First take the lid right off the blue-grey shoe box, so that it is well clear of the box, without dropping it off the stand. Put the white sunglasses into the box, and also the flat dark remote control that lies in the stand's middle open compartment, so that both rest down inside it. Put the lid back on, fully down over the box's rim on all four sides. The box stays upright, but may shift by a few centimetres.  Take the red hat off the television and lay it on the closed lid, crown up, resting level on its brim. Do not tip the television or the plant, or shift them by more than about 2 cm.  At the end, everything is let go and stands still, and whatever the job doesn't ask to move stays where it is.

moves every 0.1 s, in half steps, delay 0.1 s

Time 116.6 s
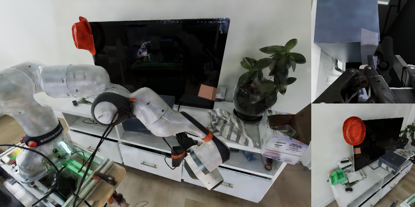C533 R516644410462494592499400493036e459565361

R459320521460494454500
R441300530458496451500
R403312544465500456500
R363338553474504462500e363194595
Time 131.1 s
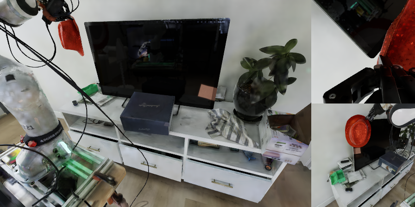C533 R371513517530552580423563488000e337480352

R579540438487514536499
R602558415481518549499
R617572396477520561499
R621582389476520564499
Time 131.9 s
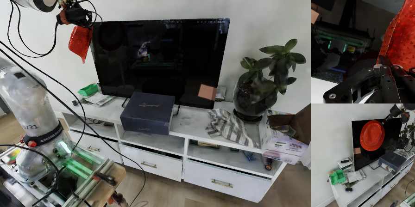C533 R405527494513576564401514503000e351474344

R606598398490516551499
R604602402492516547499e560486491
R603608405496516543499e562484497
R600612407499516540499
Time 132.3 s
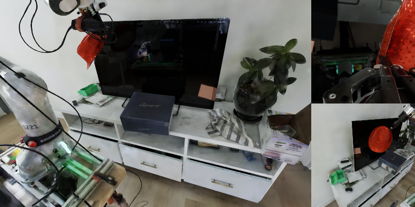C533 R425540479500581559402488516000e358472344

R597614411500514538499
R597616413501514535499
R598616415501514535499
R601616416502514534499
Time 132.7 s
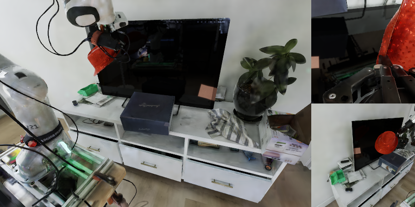C533 R443555465491579560408470527000e367470347

R605618415502516534499
R609616418502516534499
R613614420502516534499
R617614422500514533499
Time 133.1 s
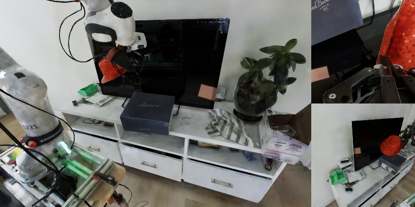C533 R460571451485576564419454536000e379467355

R619616426500514533499
R621620429500514533499
R615632442500512531499
R609644451499510529499
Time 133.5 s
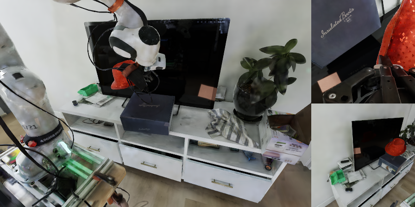C533 R477586438481571567432441543000e396469370

R597662470498508527499
R589674484497506525499
R576670497498504523499
R565660506500502519499
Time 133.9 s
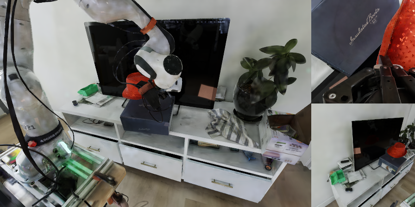C533 R492606432478569569444433549000e417480387

R549630510500500514499
R535602511502500511499
R524570511503498508499
R515550512
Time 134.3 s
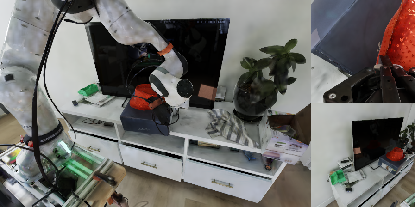C533 R500627433475568569450429551000e433495397

R509540511
R503538512
R500538512
R497540511
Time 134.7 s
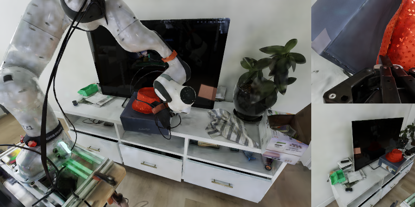C533 R502634435474567570451429550000e438501399

R497528507
R497518502
R494508499
R493502497
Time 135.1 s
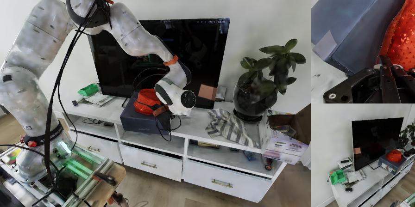C533 R502638436473566570452428550000e440505400

R493498497
R493498497
R493498497
R493498497
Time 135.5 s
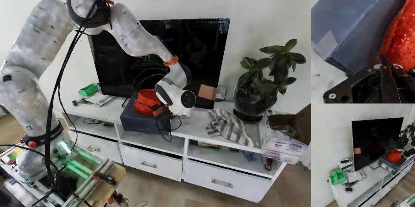C533 R502638436473566570451428550000e440505400

R493500497
R493500497
R493500497
R495500496
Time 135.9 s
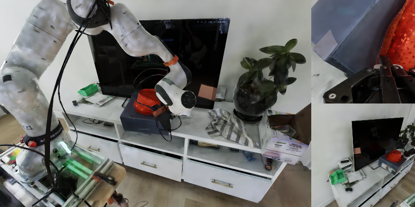C533 R502638436473566570451428549000e440505400

R496500498
R496500498
R496500498
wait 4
R499498498499500498520
R501496497499500498520
R501496497499500498519
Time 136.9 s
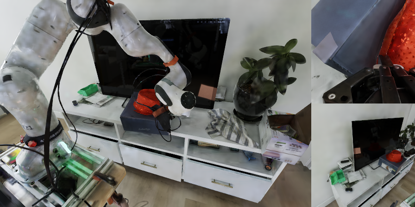C533 R502638436473566570451428549007e440505400

R499496498498500501509
R498496501
R498496501
R502488492
R506478482
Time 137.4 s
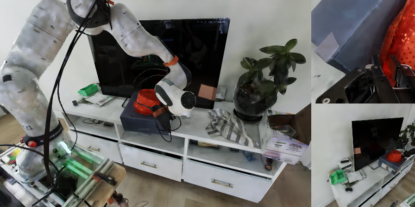C533 R502638436473566570451428549021e440505400

R510470475
R513464468
R522458453501502502509
R530454439501504502509
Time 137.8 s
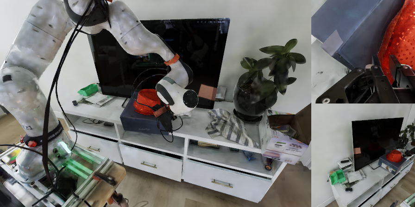C533 R503635432472567569450429549021e440503398

R526460448501504502507
R532458442501504502510
R536458440501502502510
R538458441499502503509
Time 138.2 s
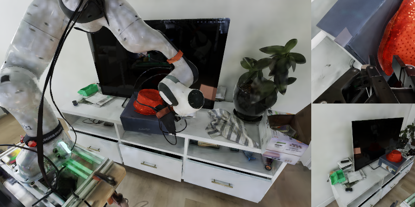C533 R507629422473567570450429549036e440501394

R533470458
R530472465499502503508
R526476470499500503508
R526478470499500503507
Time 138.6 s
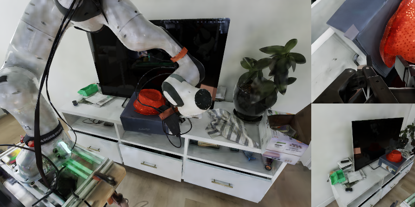C533 R510625414474567570450429549044e441500391

R527478471
R525482475
R521486480
R519488486500502504505
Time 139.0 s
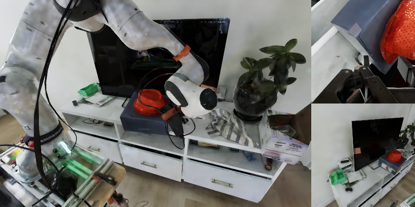C533 R512622410474567570449429549047e441500389

R519488486500502504505
R519490486
R521490485
R518494487
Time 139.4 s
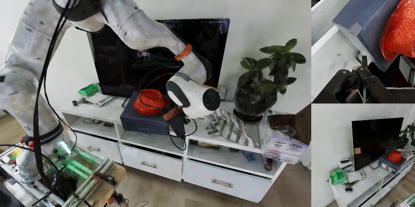C533 R513621408473566570450428548052e442500387

R516496492
R512500497
R512500500
R512502500
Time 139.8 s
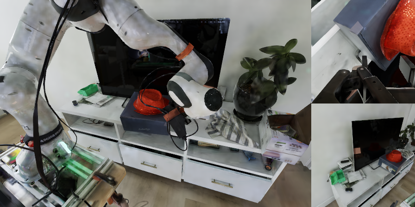C533 R514619406474566570450428548052e442500386

R512502500
R512502500
R509504499
R504508500
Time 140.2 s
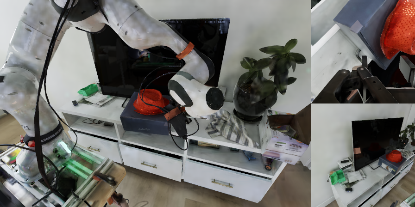C533 R515619406473566570451428549052e442500386

R503508501
R501506502
hold
hold
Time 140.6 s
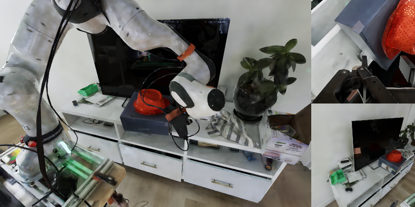C533 R516620406473566570451428549052e443501386

hold
hold
hold
hold
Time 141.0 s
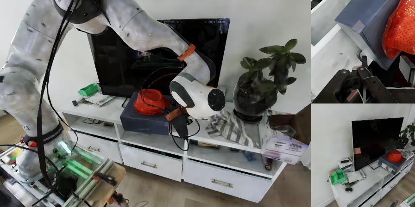C533 R516620406473566570451428549052e443501386

hold
hold
hold
hold
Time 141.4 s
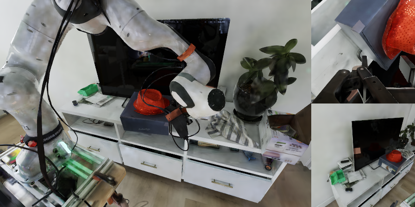C533 R516620406473566570451428549052e443501386

hold
hold
hold
hold
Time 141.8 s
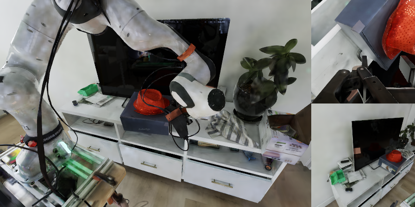C533 R516620406473566570451428549052e443501386

hold
hold
hold
hold
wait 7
done
